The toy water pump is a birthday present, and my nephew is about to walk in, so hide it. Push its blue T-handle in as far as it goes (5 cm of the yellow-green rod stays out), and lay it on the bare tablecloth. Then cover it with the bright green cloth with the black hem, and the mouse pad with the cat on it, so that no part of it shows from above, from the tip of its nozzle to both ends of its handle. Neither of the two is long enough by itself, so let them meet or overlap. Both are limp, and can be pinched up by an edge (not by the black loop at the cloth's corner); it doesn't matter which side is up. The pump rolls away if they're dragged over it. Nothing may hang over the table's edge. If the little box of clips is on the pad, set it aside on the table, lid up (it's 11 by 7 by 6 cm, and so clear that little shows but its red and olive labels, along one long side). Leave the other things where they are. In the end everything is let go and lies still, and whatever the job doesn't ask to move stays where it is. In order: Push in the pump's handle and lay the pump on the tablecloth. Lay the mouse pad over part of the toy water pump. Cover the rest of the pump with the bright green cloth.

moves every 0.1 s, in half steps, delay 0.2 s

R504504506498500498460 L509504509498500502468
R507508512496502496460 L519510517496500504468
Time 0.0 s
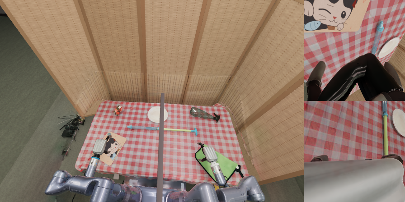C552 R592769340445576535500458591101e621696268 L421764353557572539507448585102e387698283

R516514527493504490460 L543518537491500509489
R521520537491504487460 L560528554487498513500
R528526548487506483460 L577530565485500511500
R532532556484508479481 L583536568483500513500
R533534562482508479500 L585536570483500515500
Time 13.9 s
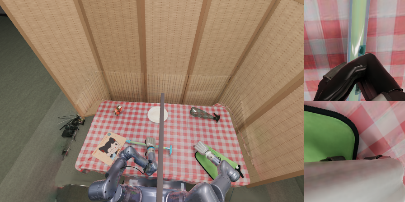C552 R605806356513598512432500574034e607710291 L500802363505600500516499599017e467716320

L533514490e594464469
L524512502504504504490
L515506511506504504490
L515506507e548472474
L512502505
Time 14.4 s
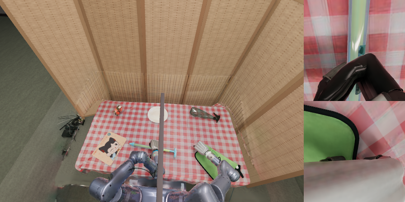C552 R605806356513598512432500574034e607710291 L507805359503600500515500599017e484711313

L512500503
L508500503
L506500504
L506500502
L504500502
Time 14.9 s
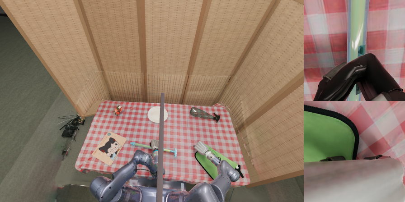C552 R605806356513598512432500574034e607710291 L508806359503600500517500599017e490708310

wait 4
R500504498
R500504498
hold
R500510498500502500463 L500500500500500500528
R500516498500502500463 L500500500500500500528
R498512498498500500493 L500500500500500500516
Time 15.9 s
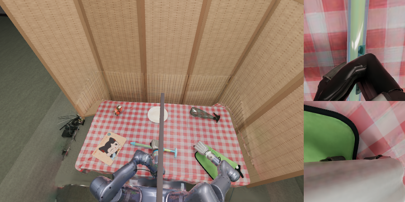C552 R606806356513598512432500574012e607710291 L509806359503600500517499598018e490708310

R502504500 L498500500500500500505
R504494496 L498486500
R504482496 L498472500500502502500
R508460495 L498442504502504504500
R512438499 L496422504502506504500
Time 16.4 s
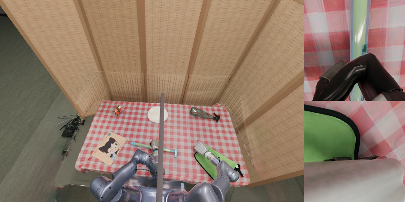C552 R605807355513599511432501573005e607710291 L509804359503600500518500598033e490705311

R512434505 L471432516502508506500
R510442505 L444452524500508506500
R508458505 L410480535500506506500
R506470506 L395496542502506506500e435490549
R505482508 L385504540501508510500e427498547
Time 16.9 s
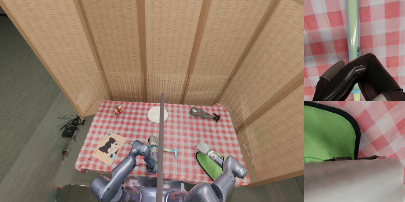C552 R606796353513599510432502573005e611698293 L502790363499600501525499597034e486692319

R505488510 L387504540501508508500
R505490510 L387504540500506506500
R505490510 L386506538501506508500
R505490510 L387504540501506508500
R503492508 L387504540501508508500
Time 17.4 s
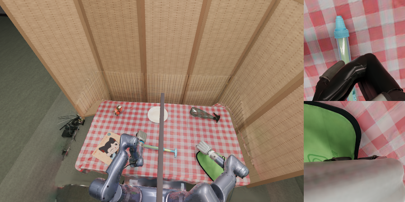C552 R607794353513599510432502573005e612695293 L475791373494600503532499595034e470691328

R502496504 L385504540501508508500
L385504540501506508500e415502512
L385502542503506508500e414504508
L385502542502506506500
L388506538503506508500
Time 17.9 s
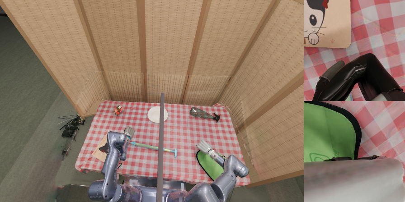C552 R607793354513598511432501573005e612695294 L448792384489599504539500592034e452691332

L394510538503508508500
L426524525500504506500
L451534514
L482544503
L490546499
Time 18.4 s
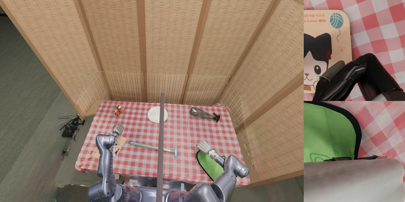C552 R607793354513598511432501573005e612695294 L426795393484599507544501590034e437696331

L496540498
L496534496
L498524498
L498516498
L498508498
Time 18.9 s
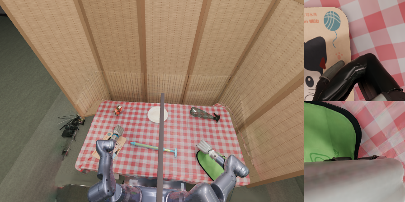C552 R607793354513598511432501573005e612695293 L424805393484599507544501590034e435706328

L498506494
L498506494
L498506494
L498506494
L498506494
L498506494
L498506494
L498506494
L498506494
L498506494
L498506494
L498506494
R496512504500500500539 L498506494
R492524507500500500539 L498506494
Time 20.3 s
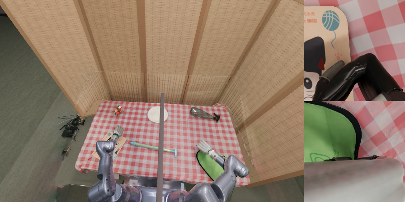C552 R607793354513598511432501573005e612696293 L424805393484598508544500590034e435707327

R490542507500500502521 L498506494
R492554507500502502506 L498506494
R494550502 L498506494
R496538500 L498506494
R500526498 L498506494
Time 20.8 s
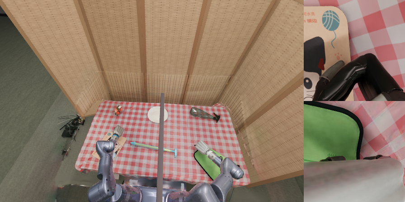C552 R606802356513598512432500573033e609704293 L424805393484598508544500590034e435707327

R500518496 L498506494
R500510496 L498506494
R500506496 L498506494
R500506494 L498506494
R500506494 L498506494
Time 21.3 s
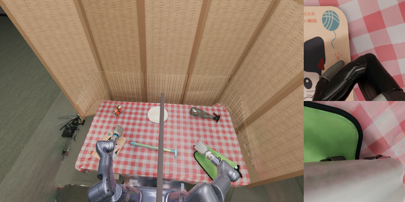C552 R605806357513598513432499574033e607711291 L424805393484598508544500590034e435707327

R500506494 L498506494
R500506494 L498506494
R500506494 L498506494
R500506494 L498506494
R500504496 L498506494
R500504496 L498506494
R500504496 L498506494
R500504496 L498506494
R500504496 L498506494
R500504496 L496506494
R500504496 L496506494
R500504496 L498506494
R500510496498500500463 L498506494
R500518496498500500463 L496506494
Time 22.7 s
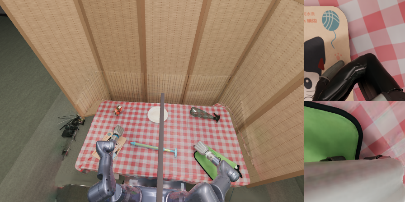C552 R605806357513598513433499574033e607711291 L424805393484598508544500590034e435707327

R498514496498500498491 L498506494
R500504498 L498506494
R502492496 L496506494
R502482496 L498506494
R506460498 L498506494
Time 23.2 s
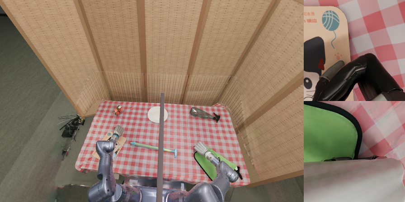C552 R605807356513598512433500574004e607711291 L424805393484598508544500590034e435707327

R510438501 L496506494
R510434505 L498506494
R508442505 L498506494
R506458506 L496506494
R507470508 L498506494
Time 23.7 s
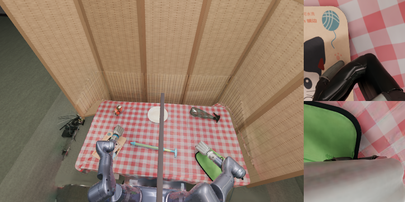C552 R606798353513599510433501574004e611700293 L424805393484598508544500590034e435707327

R503482508 L498506494
R503488510 L496506494
R503490510 L498506494
R503490510 L498506494
R501490510 L496506494
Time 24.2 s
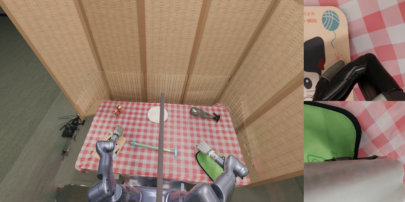C552 R607794353513599510433501574004e612695294 L424805393484598508544500590034e435707327

R501490510 L498506494
R502492506 L498506494
R500496504 L496506494
L498506494
L498506494
L496506494
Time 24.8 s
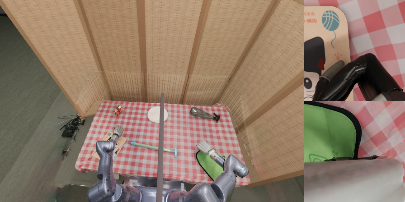C552 R607793354513598511433501574004e612695294 L424805393484598508544500590034e435707327

L498506494
L498506494
R498512504500500500540 L496506494
R494526506500500500540 L498506494
R490546505498500502522 L498508494
R490560503498500502505 L496508494
R494554500 L496506494
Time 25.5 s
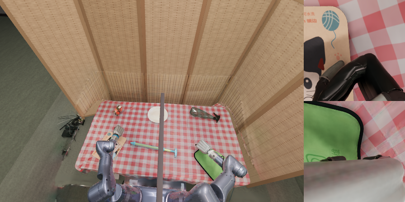C552 R606796356514598513432500574032e611699294 L424805393484598508544500590035e435707327

R496544496 L498506494
R500528496 L498506494
R500520494 L498506494
R500512494 L496506494
R497510492 L496506494
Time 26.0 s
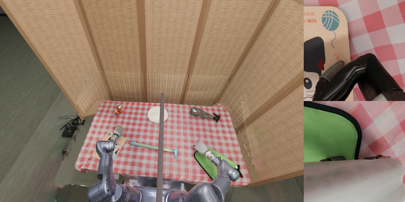C552 R606806357513598513432499574033e607710292 L424805394485598508544500590035e435707327

R497510490 L498506494
R497510490 L498506494
R497510492 L496506494
R497508492 L496506494
R497508492 L498506494
R497508490 L498506494
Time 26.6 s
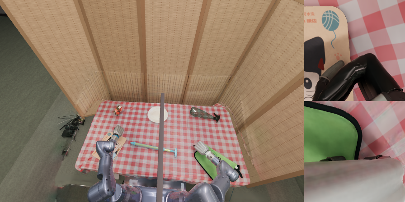C552 R606806357513598514432499574033e606711291 L424805394485598508544500590035e435707327

R497508490 L496506494
R497508492 L496506494
R497508492 L498506494
R499508492 L498506494
R499508492 L496506494
R497514492496500500464 L496506494
R497518492496500500464 L498506494
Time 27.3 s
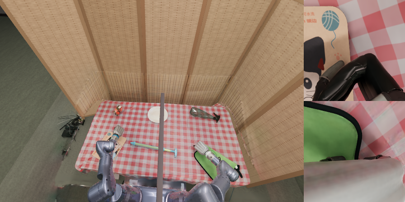C552 R606806357513598513432499574033e606711291 L424805394485598508544500590035e435707327

R497514492496500500492 L498506494
R500506494 L496506494
R502494494 L496506494
R503484492 L498506494
R508460493 L496506494
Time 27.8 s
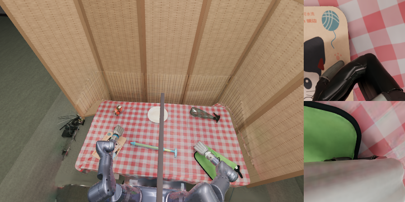C552 R605807356513598512432500574004e606711291 L424805394485598508544500590035e435707327

R510442495 L496506494
R508440499 L498506494
R506448498 L496506494
R506464498 L496506494
R506476500 L498506494
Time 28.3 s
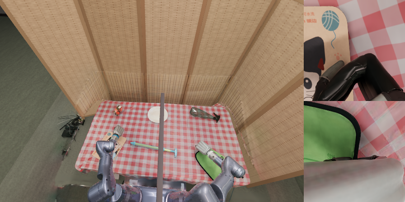C552 R606797354513599511432501574004e610700294 L424805394485598508544500590035e435707327

R502488502 L496506494
R502494502 L496506494
L498506494
L496506494
L496506494
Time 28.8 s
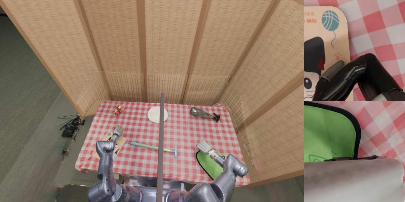C552 R607793354513599511432501574004e611695294 L424805394484598508544500590035e435707327

L498506494
L496506494
L496506494
L497506492
L495506492
L496506494
L498506494
L495508492
L496514494498500500462
L497522492498500500462
L502518494498500500493
L502510494
L499498492
L499486490
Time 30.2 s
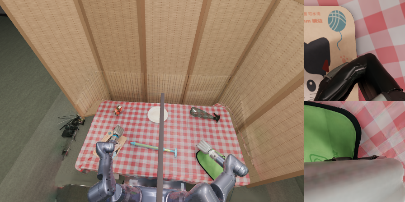C552 R607793354513599511432501574004e611695294 L424807394484598508544500590008e435708326

L497466486
L493442492
L494442496
L494450496
L496466496
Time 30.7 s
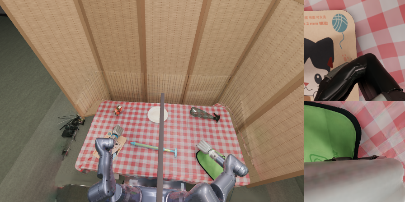C552 R607793354513599511432501574004e611695294 L423798391485599507544501590009e435700330

L496476498
L496488498
L496494500
hold
hold
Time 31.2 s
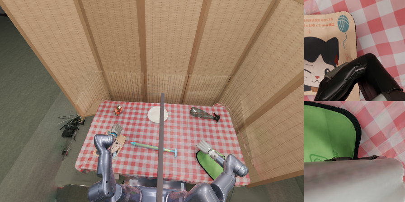C552 R607793354513599511432501574004e611695294 L423793390484599507544501590009e436694331

hold
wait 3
L500488498500506498496
L500476494502512496496
L493448488506524494496
L491428483507534491496
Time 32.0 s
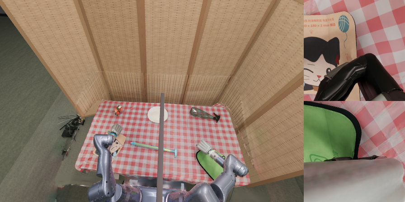C552 R607793354513599511432501574004e611695294 L423791390486599507547500588009e434693331

L485410481510540493496
L486406479511542491496
L487404481511542491496
L487404481511544491496
L491406481511544491496
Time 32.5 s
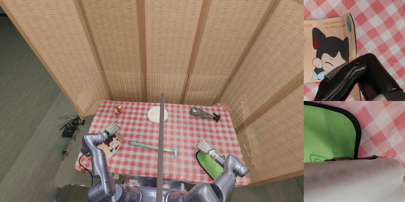C552 R607793354513598511432501574004e611695294 L422769384501598517575488565009e421685327

L491410481511544491496
L505428482511544491496
L517446481513544491496
L542474477508538495496
L560496476504534502496
